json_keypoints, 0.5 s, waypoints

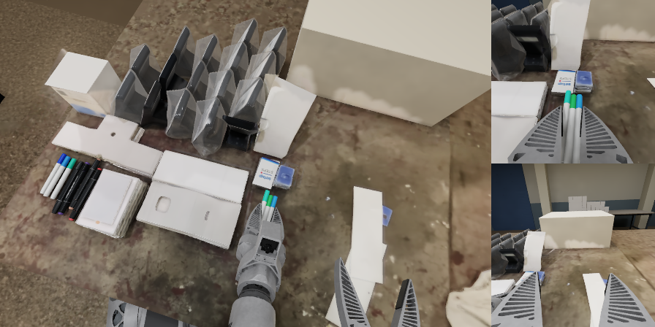R 329 -458 224, 87 -32 -37, -36 -93 -5, 119. L 483 -298 63, 70 -24 -67, -33 -94 0, 34. Camera 386 -205 710, 34 -7 -94, -8 -100 5
{"right": {"points": [224.1, -420.3, 268.6, 353.7, -393.4, 227.3, 304.1, -523.1, 221.1]}, "left": {"points": [398.8, -268.7, 143.2, 474.0, -323.4, 62.7, 491.9, -272.8, 62.9]}}

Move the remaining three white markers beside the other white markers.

{"right": {"points": [224.1, -420.2, 268.6, 353.7, -393.5, 227.4, 304.0, -523.1, 221.1]}, "left": {"points": [434.6, -150.2, 197.1, 507.3, -207.3, 117.1, 524.9, -164.1, 115.9]}}
